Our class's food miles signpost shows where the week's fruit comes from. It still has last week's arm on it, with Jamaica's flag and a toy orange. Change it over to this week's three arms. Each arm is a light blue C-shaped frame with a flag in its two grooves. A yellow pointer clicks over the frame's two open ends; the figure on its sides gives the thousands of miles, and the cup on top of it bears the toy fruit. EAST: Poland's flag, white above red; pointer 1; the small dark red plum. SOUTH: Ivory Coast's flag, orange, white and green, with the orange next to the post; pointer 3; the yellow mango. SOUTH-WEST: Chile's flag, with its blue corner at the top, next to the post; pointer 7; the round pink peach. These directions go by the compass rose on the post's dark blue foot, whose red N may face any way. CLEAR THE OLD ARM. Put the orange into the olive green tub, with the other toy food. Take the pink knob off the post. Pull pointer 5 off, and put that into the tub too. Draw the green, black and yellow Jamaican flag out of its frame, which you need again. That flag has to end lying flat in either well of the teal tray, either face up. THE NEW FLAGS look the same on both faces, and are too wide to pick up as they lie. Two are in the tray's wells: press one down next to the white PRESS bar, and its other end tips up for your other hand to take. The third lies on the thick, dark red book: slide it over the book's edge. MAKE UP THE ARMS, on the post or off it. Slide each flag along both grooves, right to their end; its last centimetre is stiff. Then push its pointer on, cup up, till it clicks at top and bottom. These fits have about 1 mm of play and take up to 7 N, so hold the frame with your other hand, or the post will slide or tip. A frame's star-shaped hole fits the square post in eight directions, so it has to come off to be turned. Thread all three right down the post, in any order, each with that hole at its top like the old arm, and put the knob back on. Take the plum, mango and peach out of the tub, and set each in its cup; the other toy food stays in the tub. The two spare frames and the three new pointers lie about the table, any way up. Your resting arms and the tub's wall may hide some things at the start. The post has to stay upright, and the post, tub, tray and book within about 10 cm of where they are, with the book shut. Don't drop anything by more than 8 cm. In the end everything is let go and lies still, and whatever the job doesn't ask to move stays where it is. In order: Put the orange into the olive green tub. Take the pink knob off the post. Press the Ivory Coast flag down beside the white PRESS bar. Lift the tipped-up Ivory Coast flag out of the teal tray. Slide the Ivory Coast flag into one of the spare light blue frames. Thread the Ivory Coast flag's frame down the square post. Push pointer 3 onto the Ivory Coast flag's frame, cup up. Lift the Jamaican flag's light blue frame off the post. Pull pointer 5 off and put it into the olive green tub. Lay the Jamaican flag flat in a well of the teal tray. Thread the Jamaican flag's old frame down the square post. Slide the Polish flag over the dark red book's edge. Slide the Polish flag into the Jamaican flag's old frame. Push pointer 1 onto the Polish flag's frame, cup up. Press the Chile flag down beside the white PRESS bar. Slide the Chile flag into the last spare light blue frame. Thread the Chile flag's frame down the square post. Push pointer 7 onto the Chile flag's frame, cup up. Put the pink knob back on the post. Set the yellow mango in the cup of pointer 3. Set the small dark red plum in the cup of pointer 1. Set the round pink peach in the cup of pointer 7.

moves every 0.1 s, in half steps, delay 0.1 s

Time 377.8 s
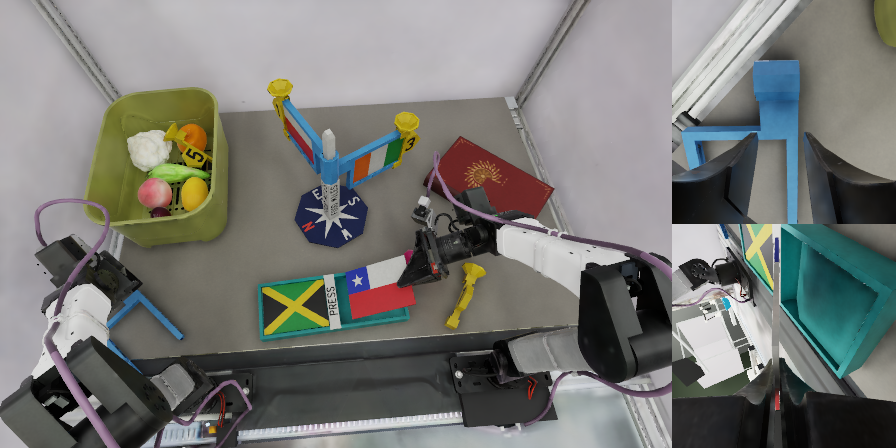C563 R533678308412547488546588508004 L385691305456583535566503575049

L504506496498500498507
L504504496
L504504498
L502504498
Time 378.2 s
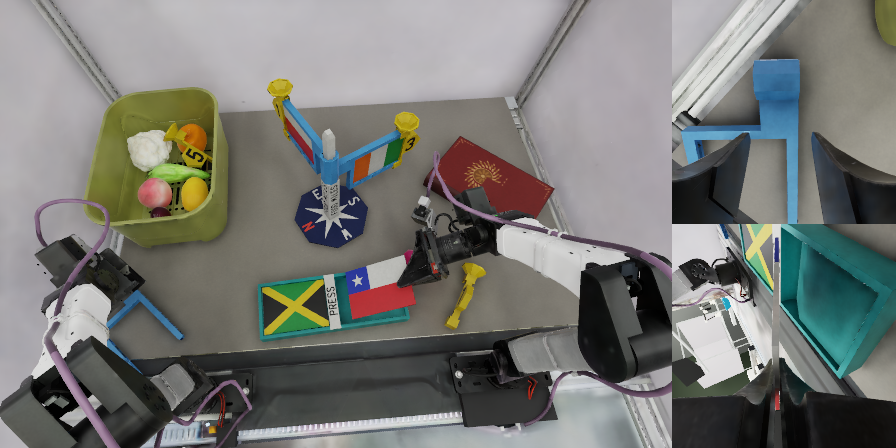C563 R533678308412547488546588508004 L385691305457583535566503575055

L498510502
L492516505
L487520507
L483520513
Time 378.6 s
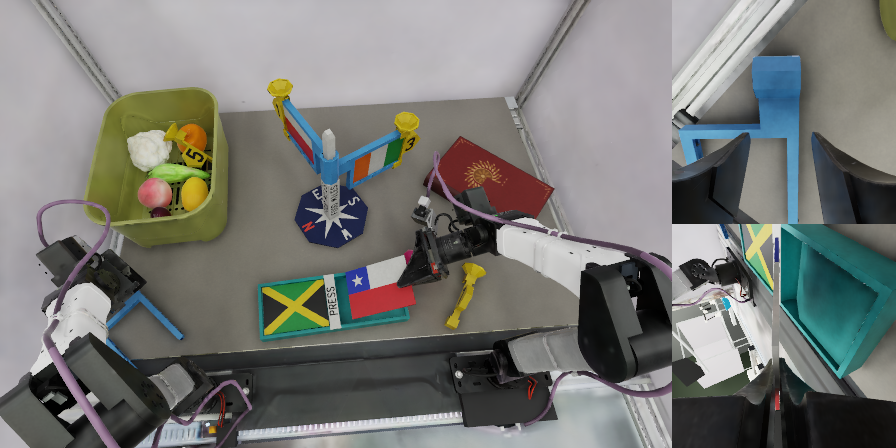C563 R533678308412547488546588508004 L385693305458584533566503575055

L479520518504500504500
L476520522506500506500
L476520520506500506500
L481512517506500506500
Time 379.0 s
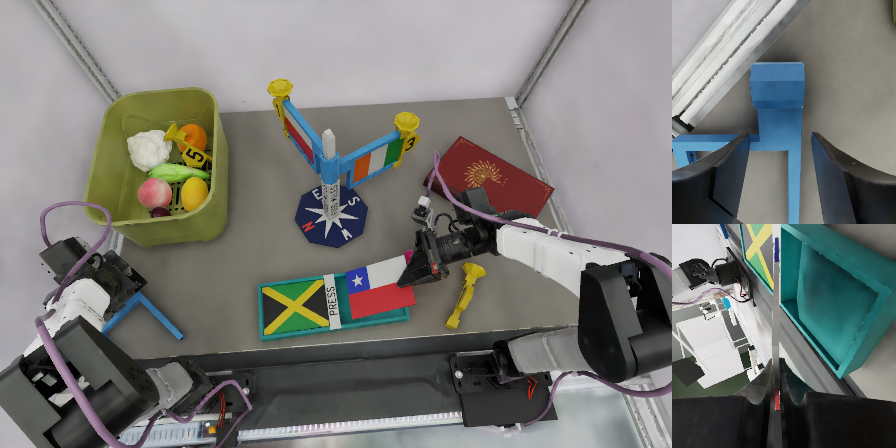C563 R533678308412547488546588508004 L383697306459585532565503576055

L483510513506500506500
L485512513506500504500
L485516511
L487520511
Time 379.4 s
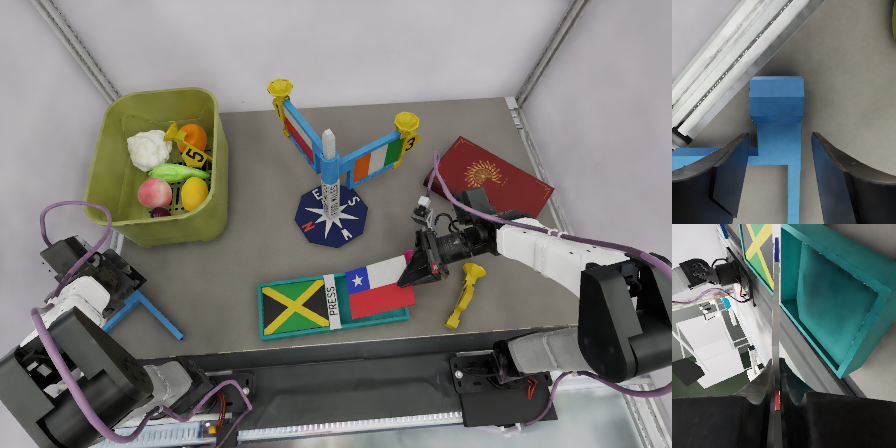C563 R533678308412547488546588508004 L382698308458584533565503576055

L487518511
L489512509
L492508505
L494504504
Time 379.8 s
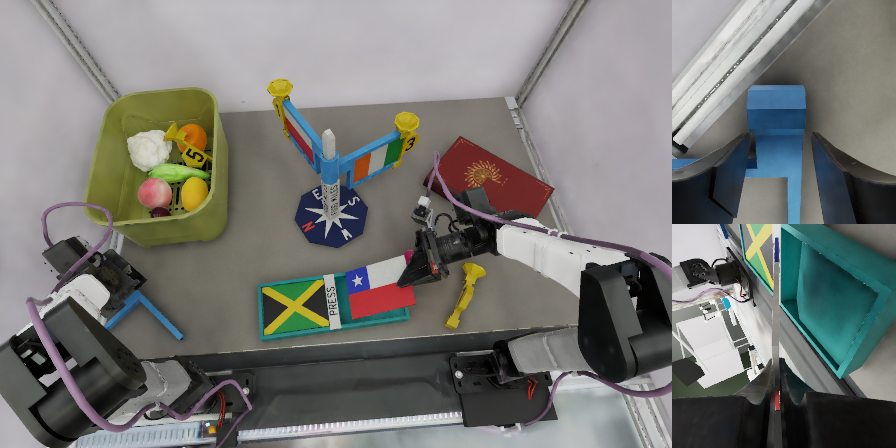C563 R533678308412547488546588508004 L381700308458584533565502576055

L496504504
L498504504
L498506502
L500506500
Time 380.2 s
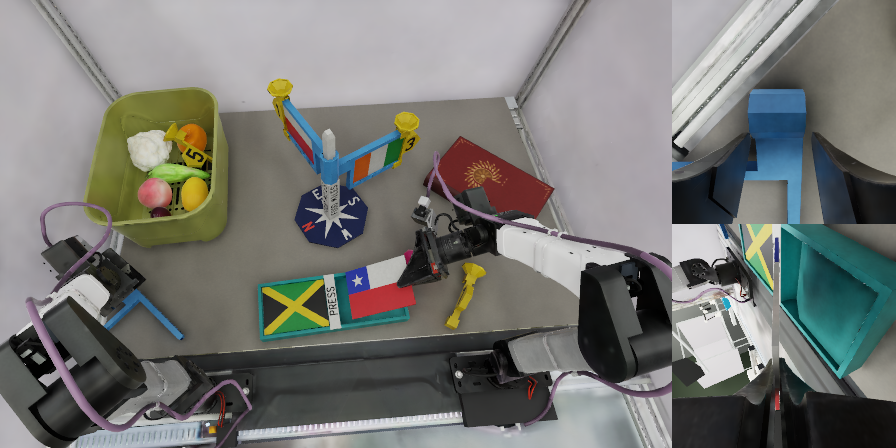C563 R533678308412547488546588508004 L380700309457583534565502576055

L502508498
L504508494
L504508494
L504504496
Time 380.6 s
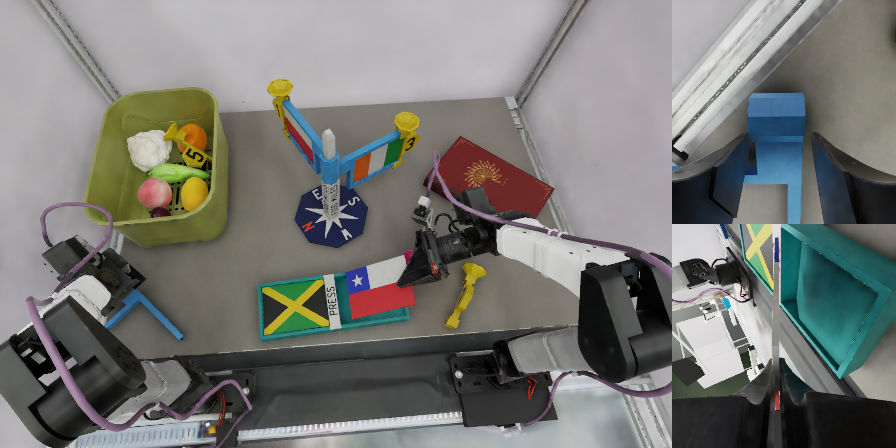C563 R533678308412547488546588508004 L380700309457583535565502576055

hold
hold
hold
L500500500498500500460
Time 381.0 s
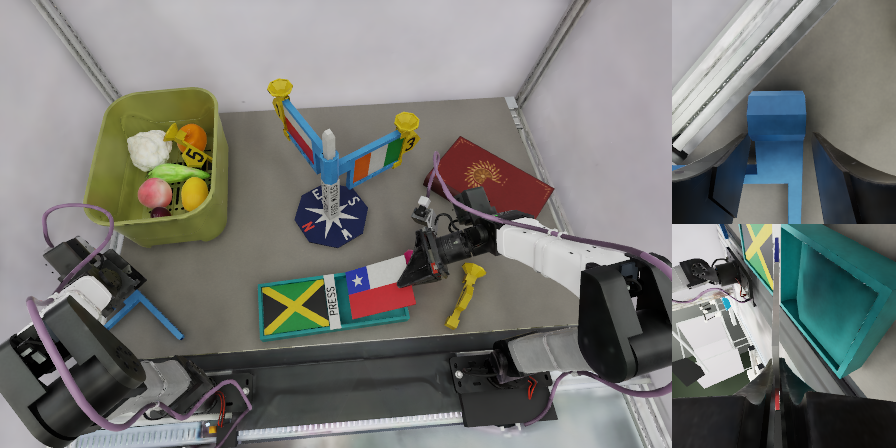C563 R533678308412547488546588508004 L380701309457583535565502576055

L500500500498500500460
L500500500498500500460
L500500500500500500461
L500500500500500500461
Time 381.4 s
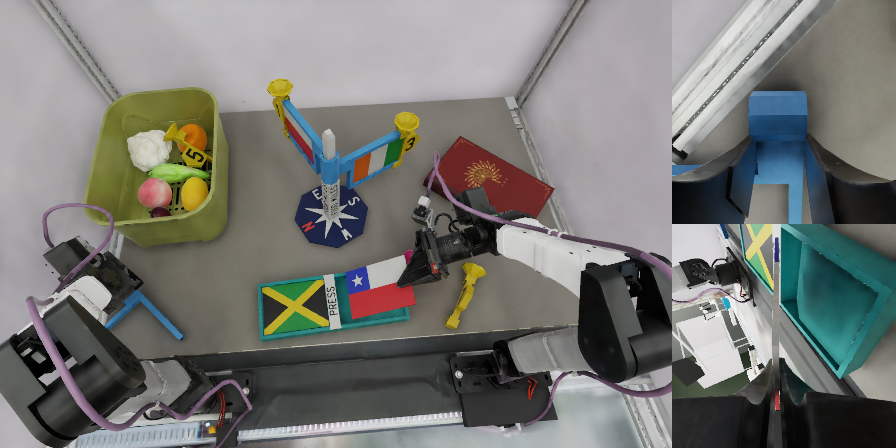C563 R533678308412547488546588508004 L380701309457583535565502576040

L500500500500500500461
L509492491494500496490
L517484481491500491490
R498498502502500502497 L511456483492496493490
R498496504 L505430486494492498490
R495486510510500505497 L496400500505484508490
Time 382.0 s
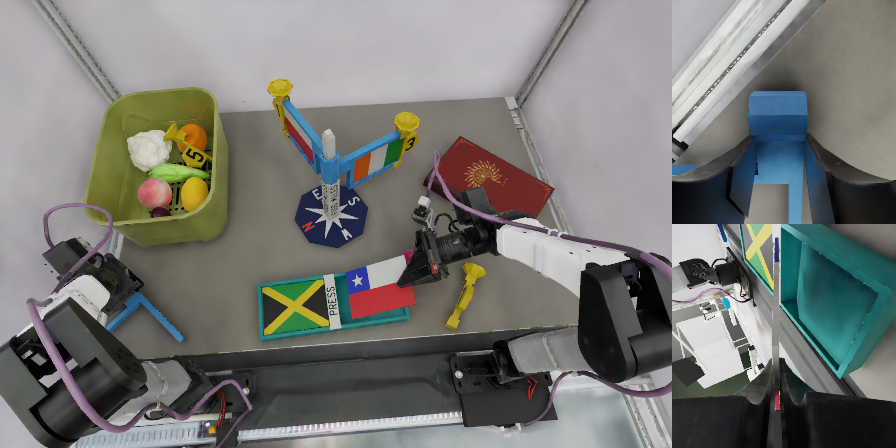C563 R533678308412547488546588508004 L382700307460586532565503576040

R491474515516498507497 L487382513513478517490
R491474515516498507497 L489410507511480515490
R488462525525498510497 L495414512513480515490
R483448535533496513497 L499414514517478515490
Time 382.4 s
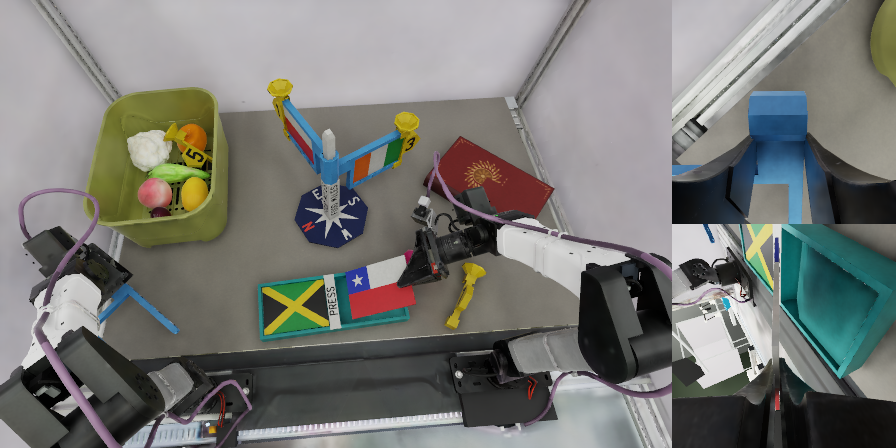C563 R533678308412547488546588508004 L380687308453582533560503580040

R481442539537496513497 L499406518521478518490
R479438541541494513497 L496388528530476522490
R479440537543494513497 L494382530536474523490
R479446533539494513497 L496394526533474519490
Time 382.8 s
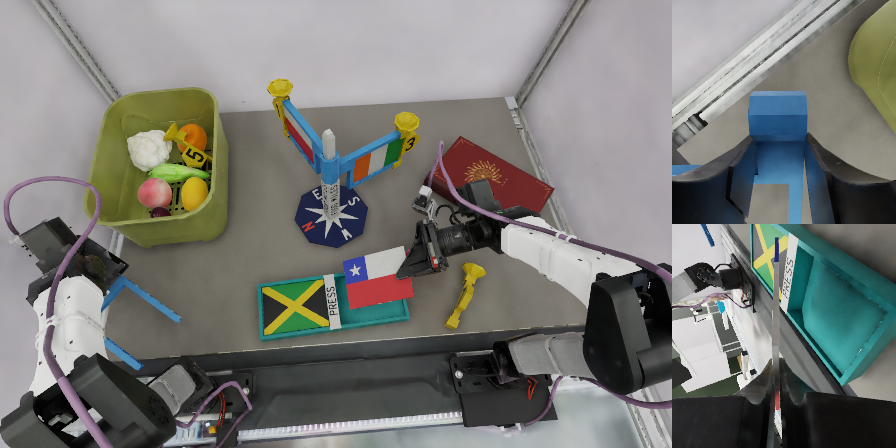C563 R532673312411545493543588518004 L382677311445576536554499584040

R479444535541494511497 L502394530537476515490
R479442537545494511497 L507392535541476513490
R479446535541494509497 L508404531539478511490
R481442537545494509497 L517402537544480507490
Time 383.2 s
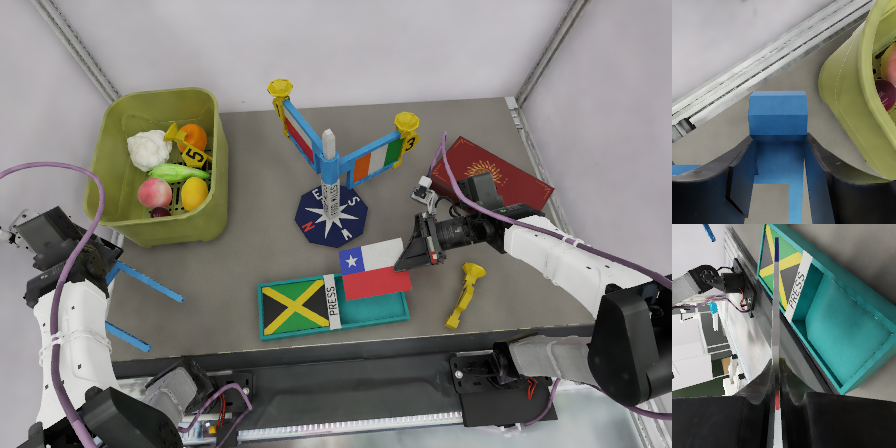C563 R530669314410543496540587530004 L383666315438567542548489587040

R479440539547496510497 L523400544548482504490
R481444535544496507497 L523412542542486503490
R481440535548496508497 L531410546546488499490
R481436537550496508497 L534410549548488496490
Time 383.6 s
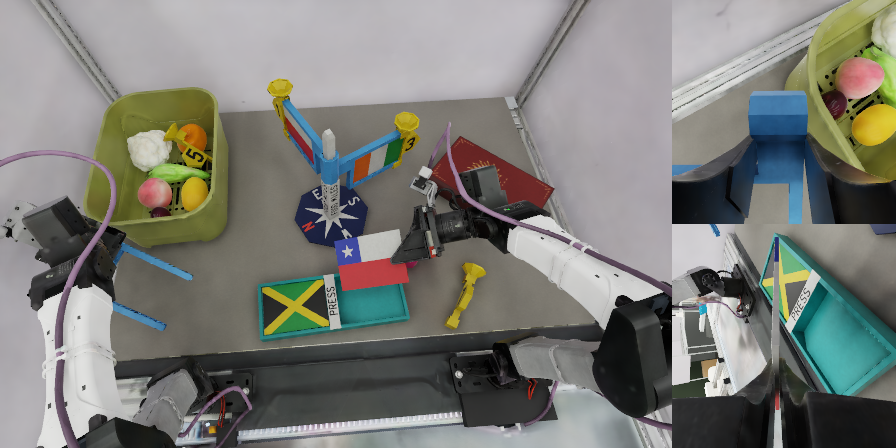C563 R528664316409541499537583542004 L388658321437560549544476586040

R483442535544498507497 L529416544544490495490
R483438535546498507497 L534410551549490494490
R481434535547498510497 L540408553553492492490
R483440533544498507497 L534414549549492494490
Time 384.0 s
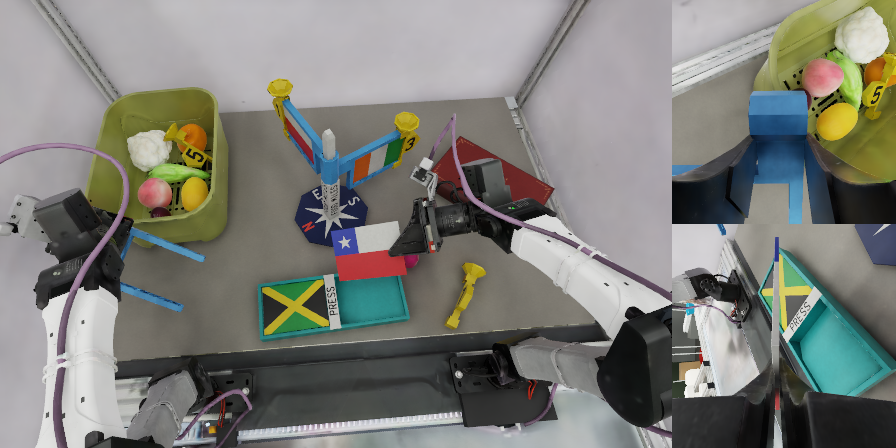C563 R527659319408539503535578552004 L394653326439556556541462583040

R483434533545498509497 L538406551553494490490
R483430535547500510497 L540400551555492486490
R484436531543500509497 L535404545549494490490
R484430531545500509497 L543398547553496486490
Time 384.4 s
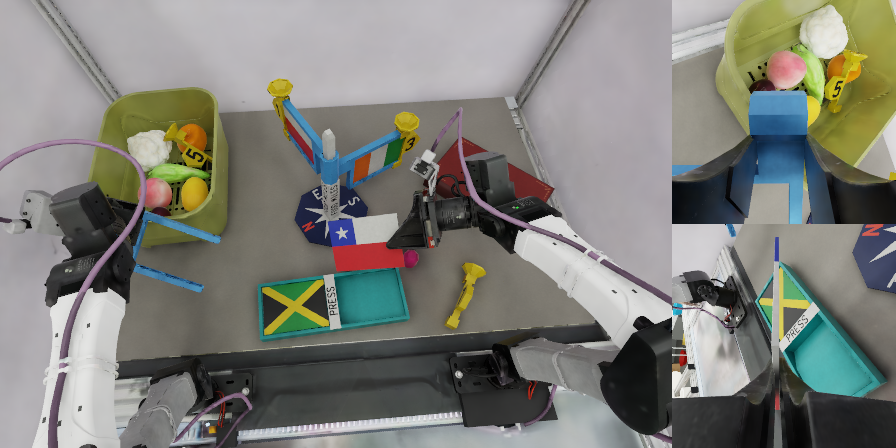C563 R525654321407537508533570563004 L403647333444551566538445574040

R484424531547500510497 L545394545556494482490
R486430529544500507497 L537402539549494486490
R486424529545500509497 L547398542552496480490
R486422531547502510497 L549394542554496476490
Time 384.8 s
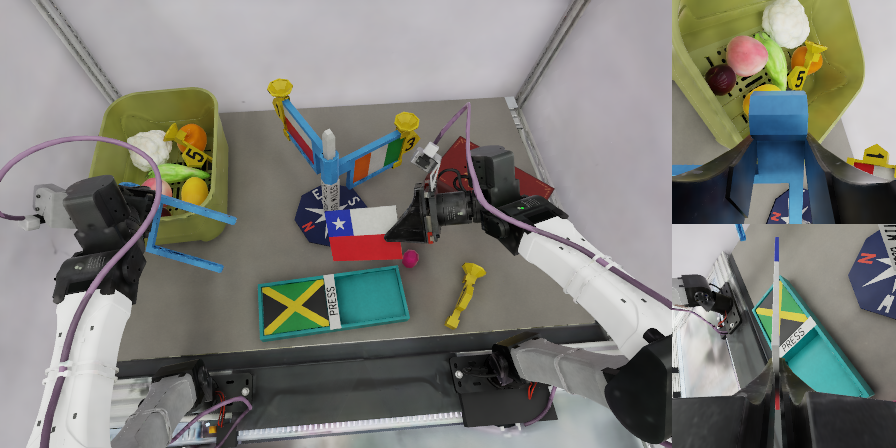C563 R524649323407534511531563571004 L410642338449546573534433566040

R488430527543502509497 L541402535548496480490
R486422527547502510497 L549402536550496476490
R486414529549502510497 L553400536550496470490
R488422527543502509497 L544410531544496475490
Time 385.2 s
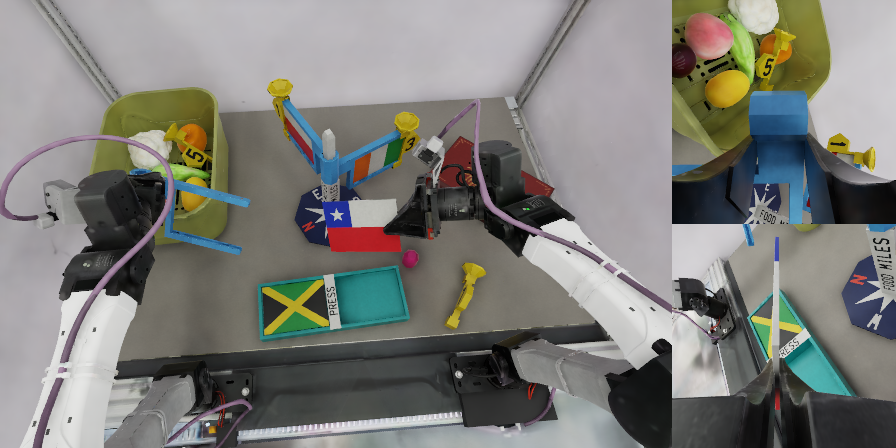C563 R523644324406531515531555578004 L419637342455541579526421556040

R488414527547502512497 L552410532544496469490
R488412525549504512497 L558414534543496465490
R490418523545504511497 L550422530538496471490
R488410521545504511497 L554426530536498469490
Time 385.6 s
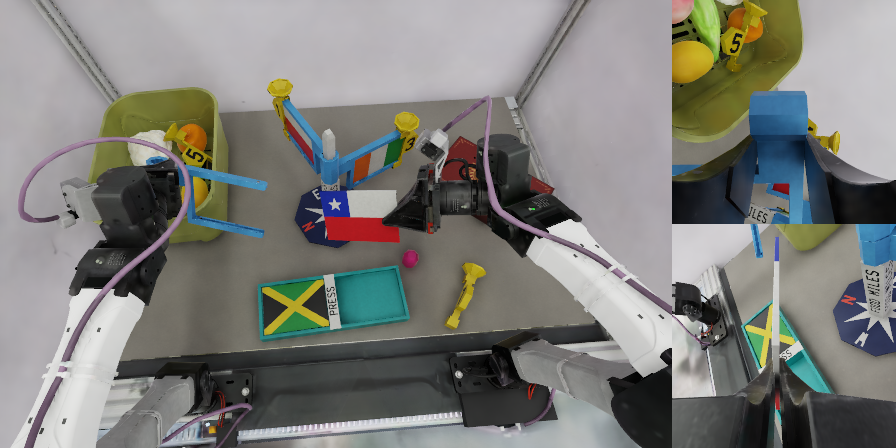C563 R522639325406527518529546584004 L429633345463538585517413546040

R490412521545504511497 L546428526534498470490
R491414519543504511497 L552430524532500470490
R493424516537502511497 L539432521530498476490
R493426514535504511497 L531432516528496480490
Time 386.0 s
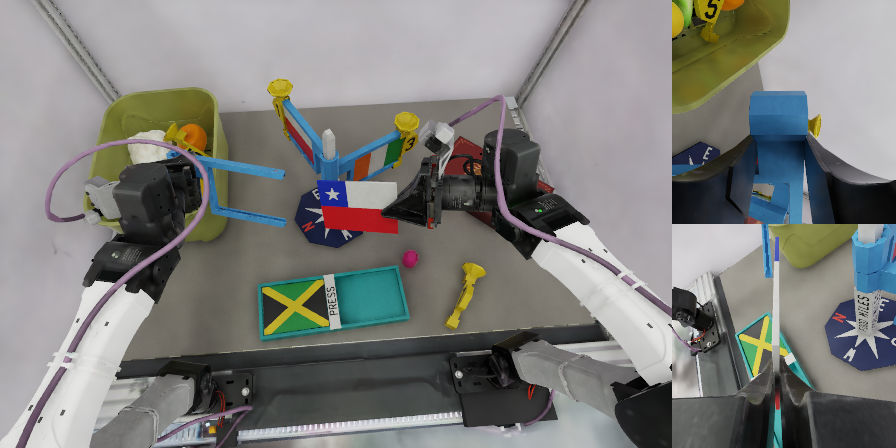C563 R522633326405523521529538588004 L436632348469537588508409541040

R493428514533502511497 L525432516527496482490
R493430512533502511497 L527432514525498484490
R493430512531502510497 L525434514525498484490
R495432512531504510497 L521436512523498486490
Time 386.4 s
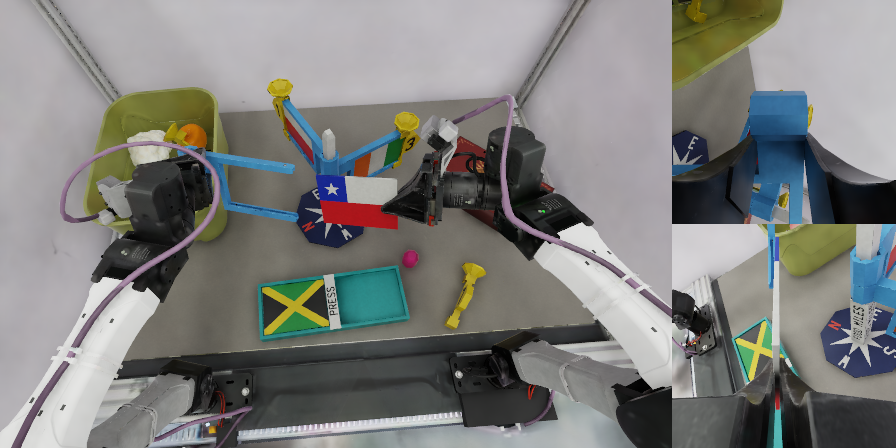C563 R522631327405521522528535589004 L440631349472536589503408539040

R493432510529504510497 L519438511523498486490
R495432510529504510497 L517438509521498488490
R495434508529502510497 L517440509521498488490
R495436510527502510497 L515440509521498490490
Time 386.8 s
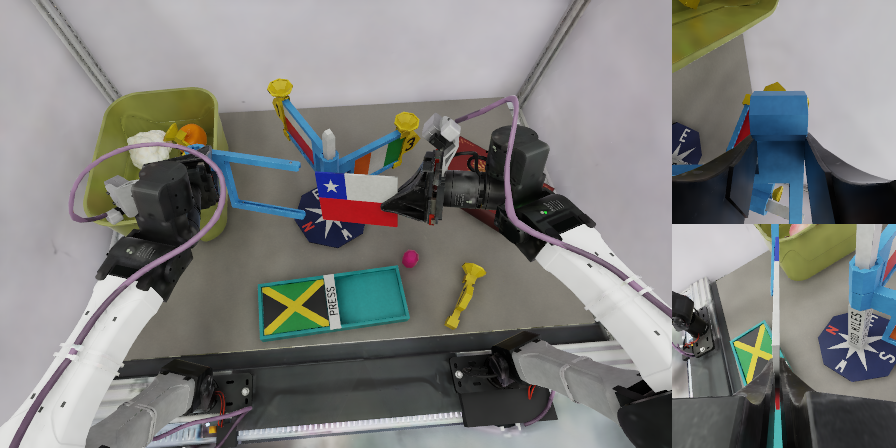C563 R521630327405520523528533590004 L443630349474536590501407538040

R495440510525502508497 L509440509521496492490
R495440508525502508497 L505442508519496491490
R495444508523502508497 L501442508519496493490
R495450508521502508497 L501442508519496493490
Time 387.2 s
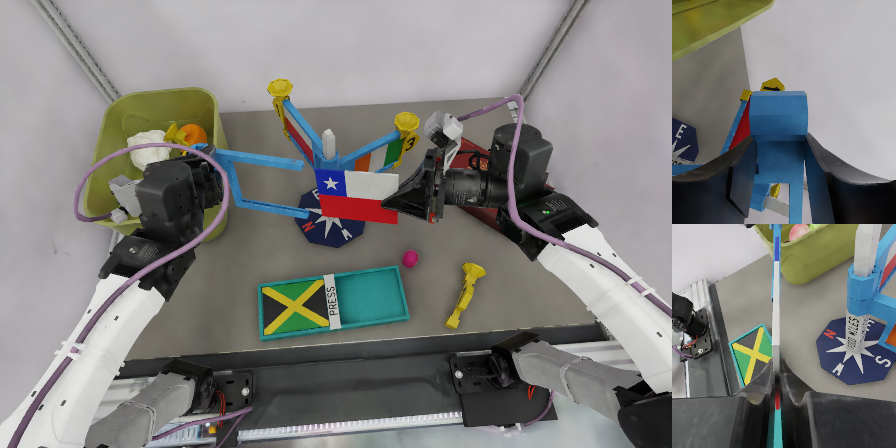C563 R521628327405519523528530591004 L444630349475536590500407537040

R497454508519504507497 L502442506519496493490
R500466506516502505497 L502442506519496493490
R500482504508502503497 L502448506517496493490
R500496502 L500464504512496495490
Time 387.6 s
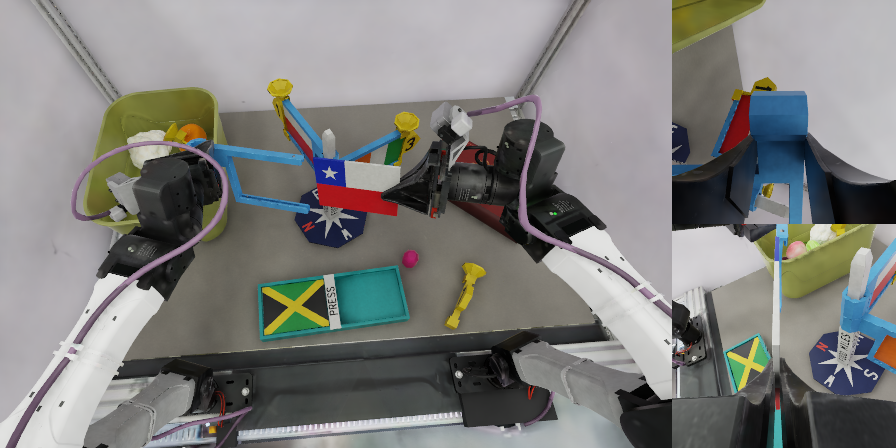C563 R521622327404514525528523593004 L444626350475533591498406533040

R500504502 L498482500506498498490
R500508500 L498496498
R498508500
R498506500
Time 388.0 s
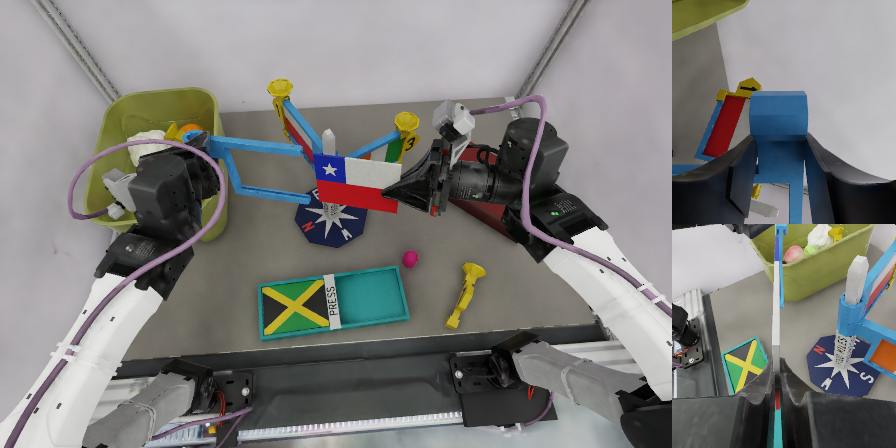C563 R521621328404513526528522593004 L444623350474529592496404529040

R500506500
R500506500
R500506500
R500506500
R500506500
R500506500 L500506500
R500506500 L502506500
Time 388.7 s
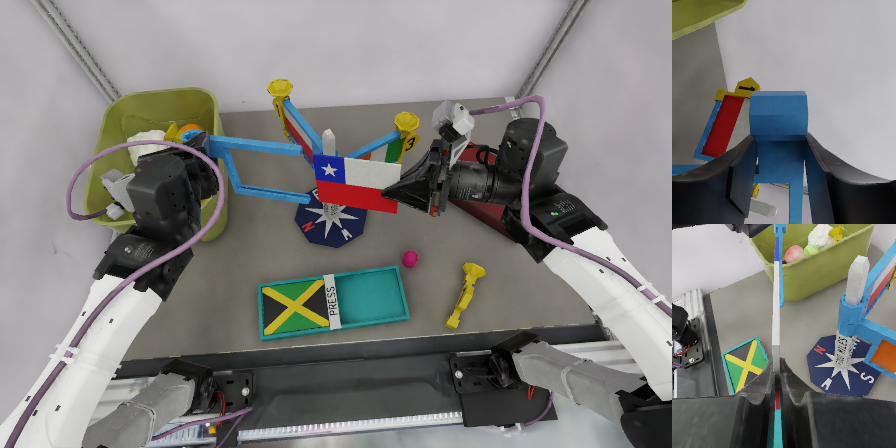C563 R521621328404513526528522593004 L444622350474529592496404529040

R500506500 L502506500
R500504500 L500506500
L500506500
L502506500
L502506500
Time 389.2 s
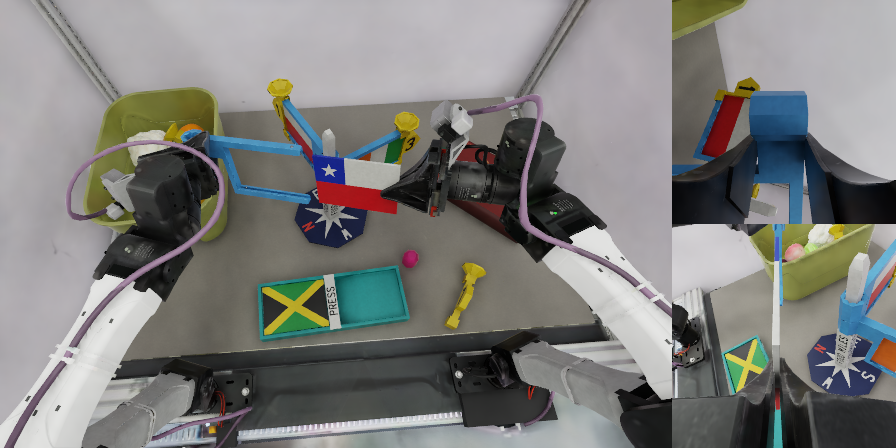C563 R521622328404514526528523593004 L444622350474529592496404529040

L502506500
L500504500
R494500502 L502504500
R490500505500500502497 L502506500
R485498507 L502504500
R483494509500500504497 L500504500
R481490511502502506497 L500504500
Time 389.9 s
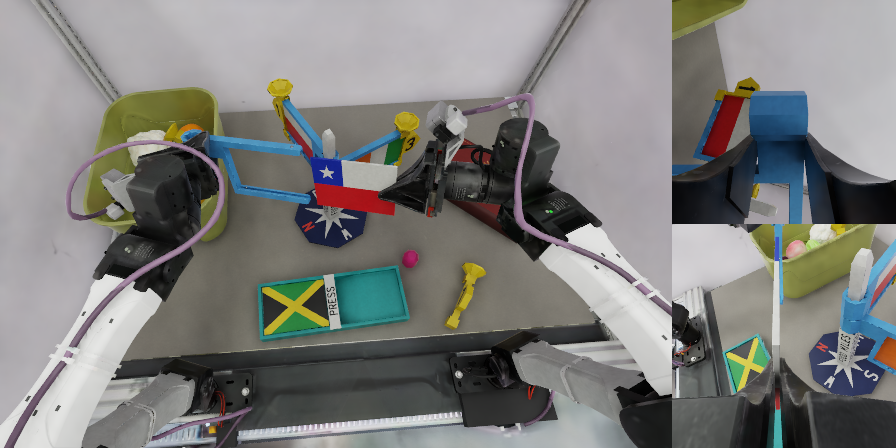C563 R519623328404515525528525593004 L444622350474529592496404529040

R481486513504502506497 L500504500
R485484509506502506497 L500504500
R491484507506502506497 L500504500
R496482506506502506497 L500504500
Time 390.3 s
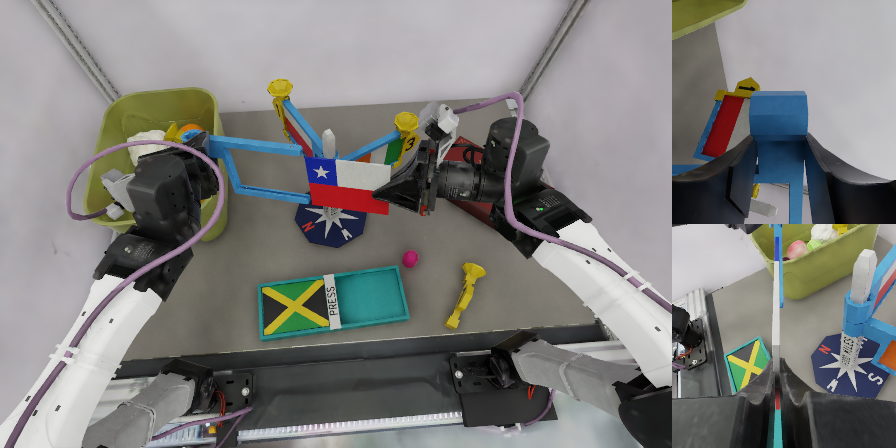C563 R517624329404515525528526593004 L444622350474529592496404529040

R496484504506502504497 L500504500
R498488504506502504497
R498488504506502504497 L500504500
R498490502 L500504500
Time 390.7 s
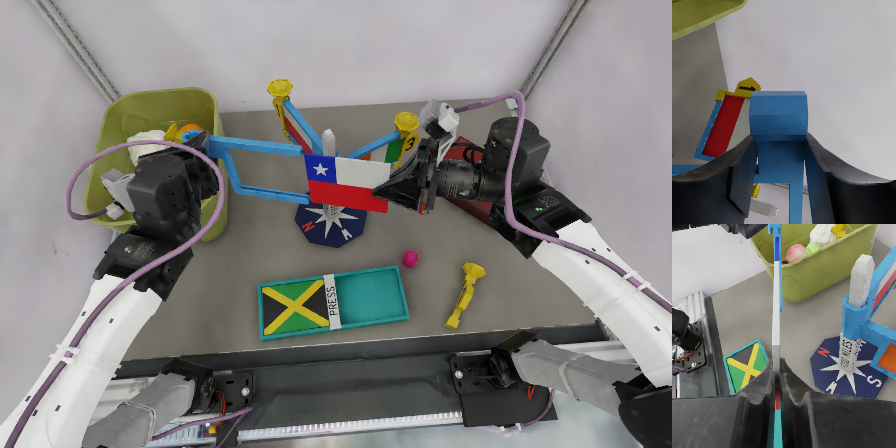C563 R517623329404513525528525593004 L444622350474529592496404529040

R498494500
hold
hold
R502504498
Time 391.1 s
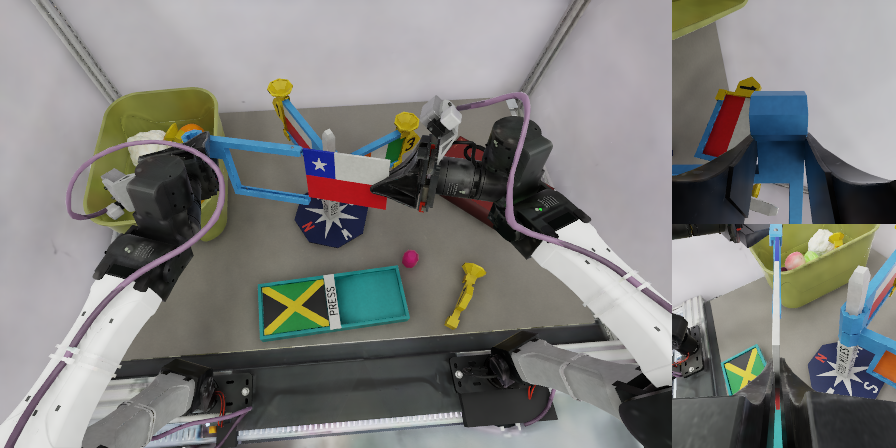C563 R517621330404511526528523593004 L444622350475529592496404529040

R502504498
R502502498
hold
hold
hold
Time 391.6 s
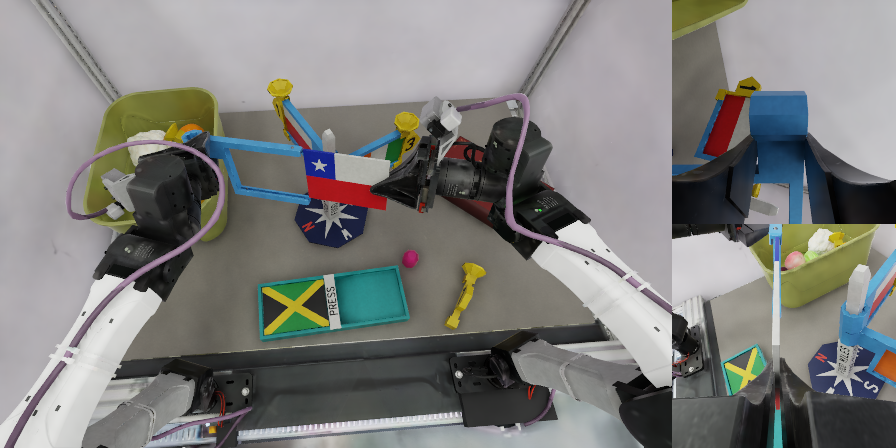C563 R517621330404511526528523593004 L444622350475529592496404529040

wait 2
R502504498498498498497
R502504496
R502506496
R502506494498498498497
R502504496
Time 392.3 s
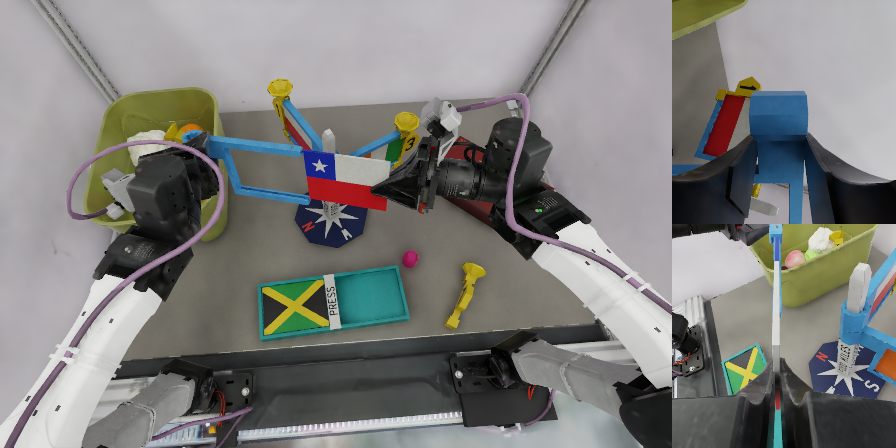C563 R517622330404512526528524593004 L444622350475529592496404529040

R502504496
R502504496
R502504496
R500502496
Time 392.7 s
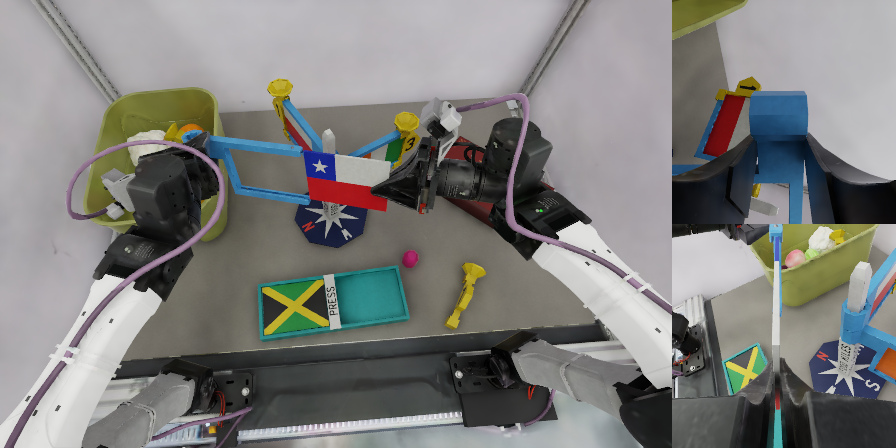C563 R517622329404512526528524593004 L444622350475529592497404529040

R500502496
hold
hold
hold
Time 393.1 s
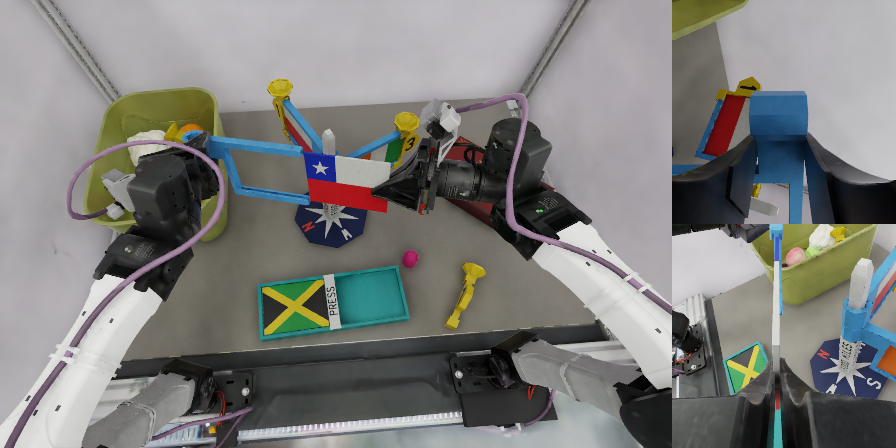C563 R517622329404513526528525593004 L444623350475529592497404529040

hold
hold
hold
R496498502
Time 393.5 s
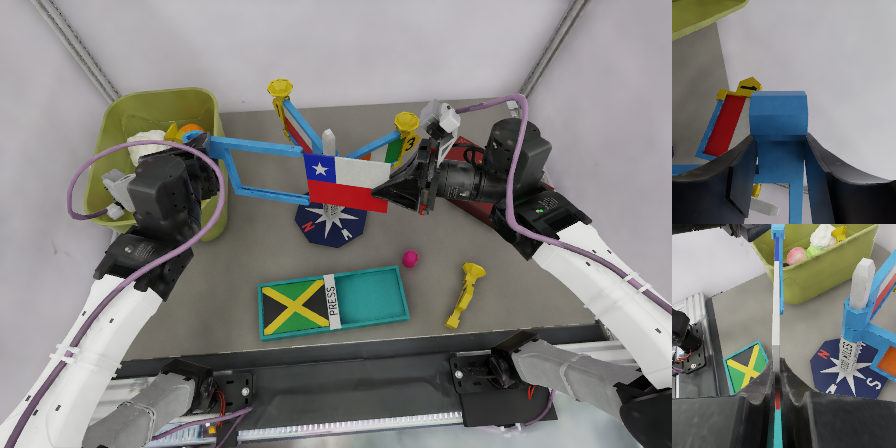C563 R517622329404513525527524593004 L444623350475529592497404529040

R492498503
R488498505500502502497
R483498507
R485498509
R487498511
R491498515
R491500515
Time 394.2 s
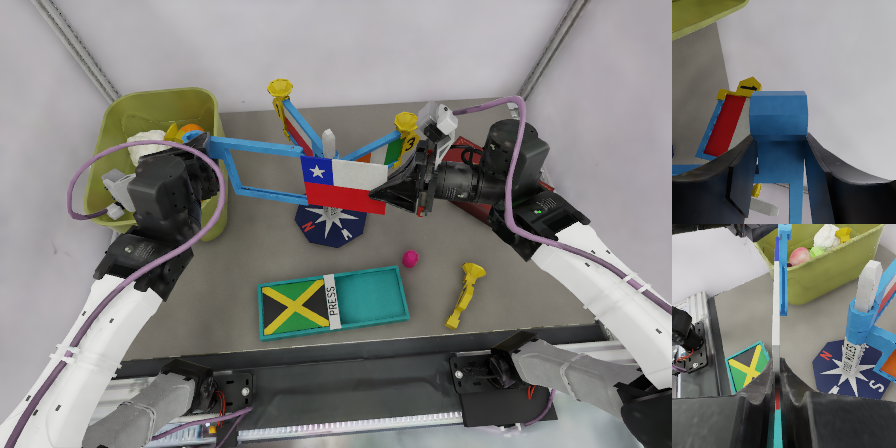C563 R516622328404512524526524593004 L444623350475529592497404529040

R493498516
R493498516
R493498514
R495496510
R499496510
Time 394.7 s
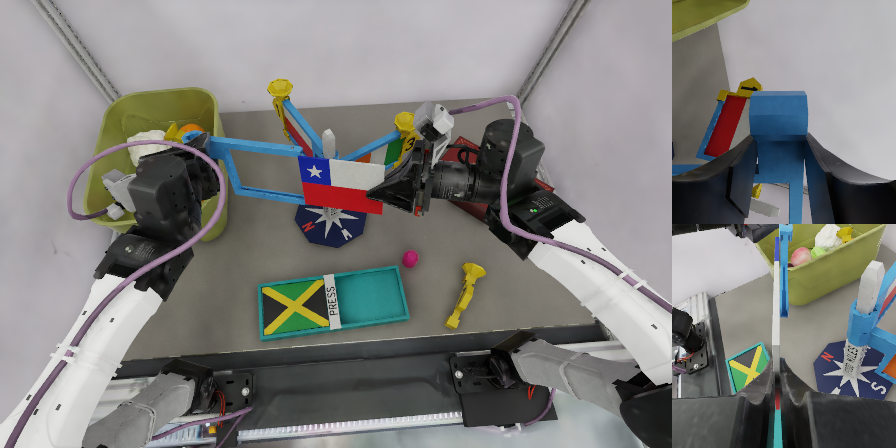C563 R515623328404512523526525593004 L444623350474529592497404529040

R501496508
R503496508
R504496506
R504498506
R502498506
R502498504
R502498504
R502498504
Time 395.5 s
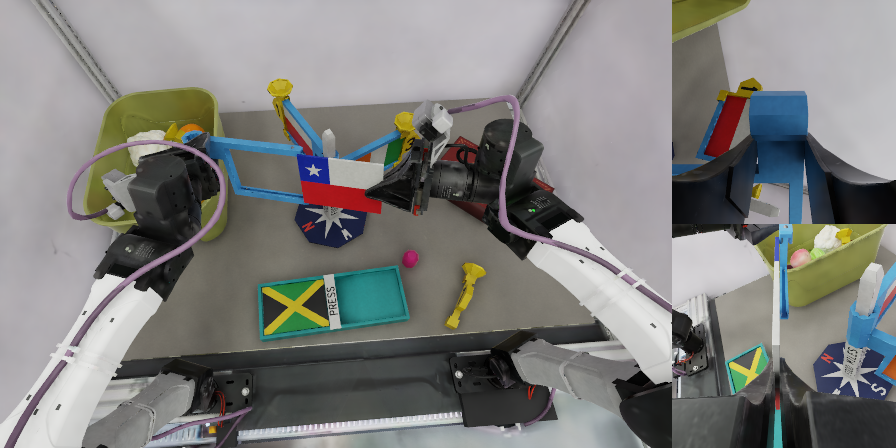C563 R514622329404512524526525593004 L444623350474529592497404529040

R502498502
R500496502
hold
hold
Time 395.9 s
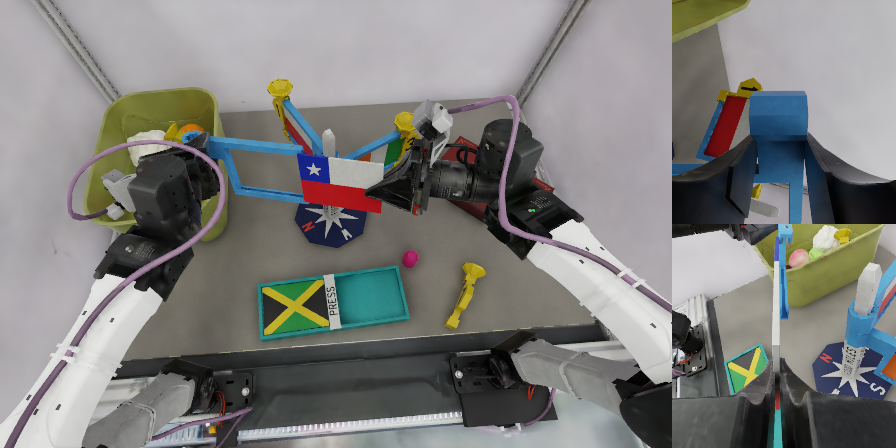C563 R514622329404512525527525593004 L444623350474529592497404529040

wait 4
R506500496
R512500497500500500497
R514500497
R520498496
R526498496500502500497
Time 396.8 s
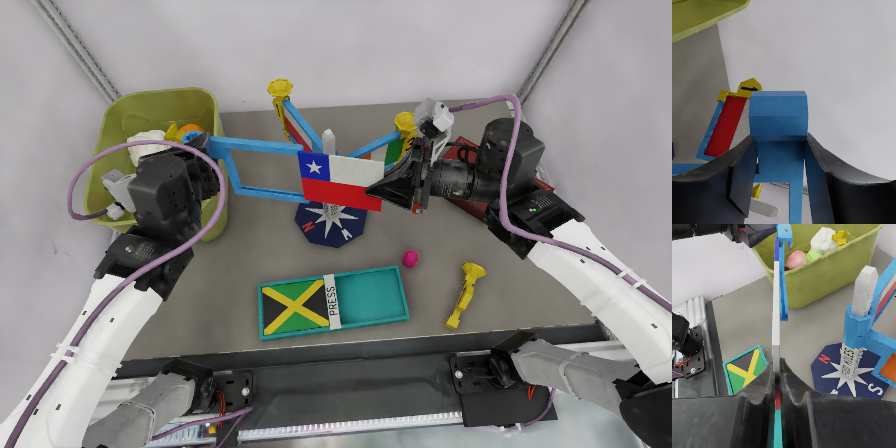C563 R515622329404512526528524593004 L444623350474529592497404529040

R527498494
R521500490
R511506483
R504508476496492498497
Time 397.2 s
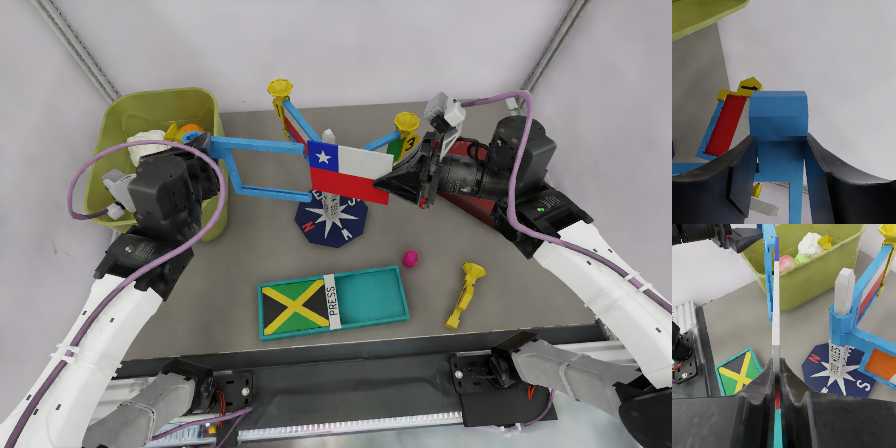C563 R518621332406511531533523592004 L444623350475529592497404529040

R504508476496492498497
R504508476496492500497
R504508476496490500497
R502506476498490500497
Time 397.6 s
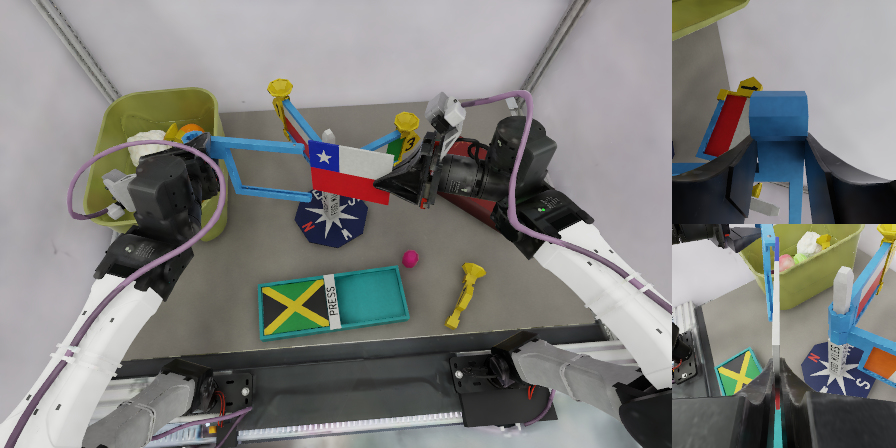C563 R518620332406511531533523592004 L444623350475529592497404529040

R502510480496490500497
R499514486496492498497
R499516492496496498497
R500512498
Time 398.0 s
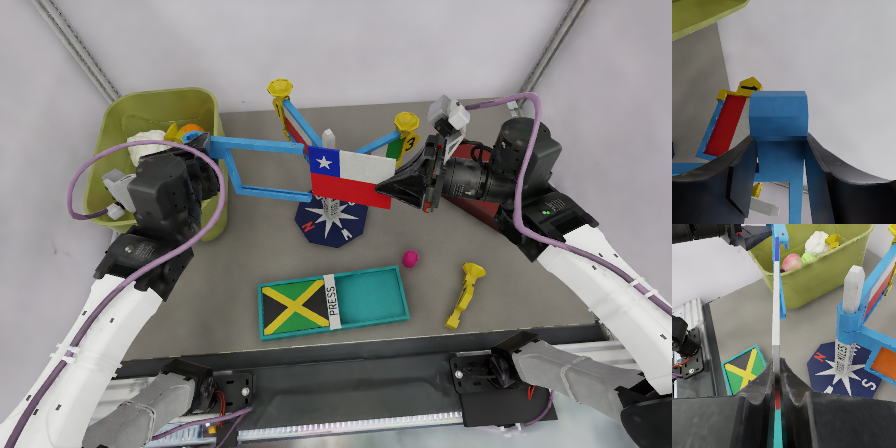C563 R518621329404511527529524592004 L444623350475529592497404529040

R500506502
hold
hold
hold
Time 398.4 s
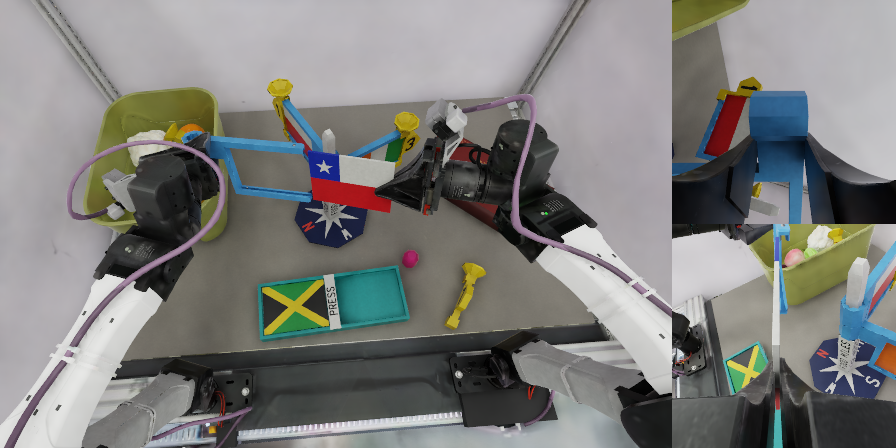C563 R518622329404512527529525592004 L444623350475529592497404529040

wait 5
R499502508500498500497
R497506512500496500497
R497506516500494500497
R495504516500490502497
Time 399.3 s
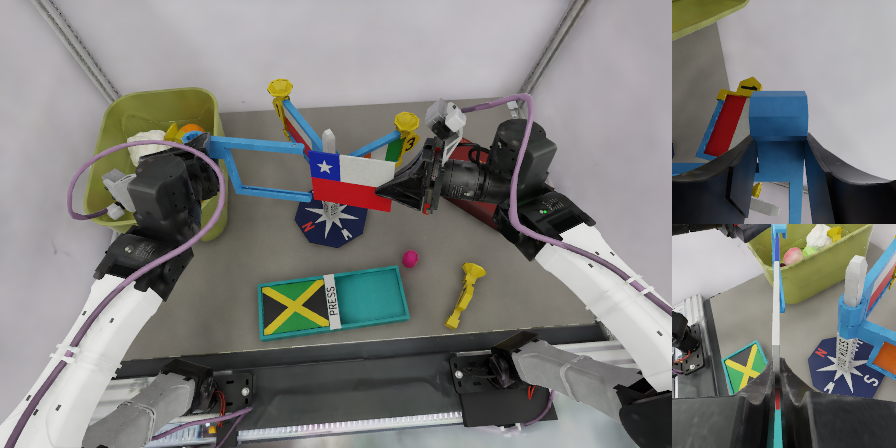C563 R519623330405513527529525592004 L444623350475529592497404529040

R495498514502488502497
R495490512506488504497
R495484508508490505497
R496480502508492505497
